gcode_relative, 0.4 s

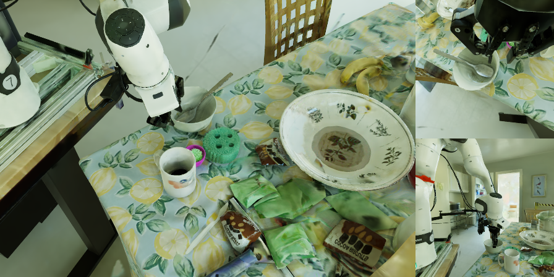R 379 167 91, 1 32 -95, -1 -95 -32, 36. Camera 729 -345 749, -28 57 -77, 90 44 0

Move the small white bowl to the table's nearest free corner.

G91 G1 X0.4 Y5.1 Z-14.4 A0.0 B0.0 C0.0 S32.0
